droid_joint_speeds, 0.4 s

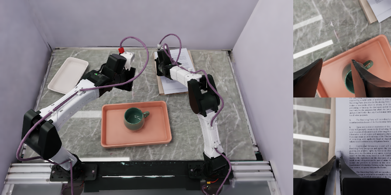R joints 22 133 100 -11 10 9, 555 -108 49, 72 10 -68, 14 -99 0, 8. L joints -35 90 79 -32 -8 -12, 355 76 217, 67 -30 -68, -37 -93 5, 55. Camera -190 6 966, 52 -3 -85, -2 -100 2

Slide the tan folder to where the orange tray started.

[0.02, 0.02, 0.00, 0.03, 0.01, 0.01, 0.59, 0.00, -0.01, 0.00, -0.01, 0.00, 0.01, 0.37]
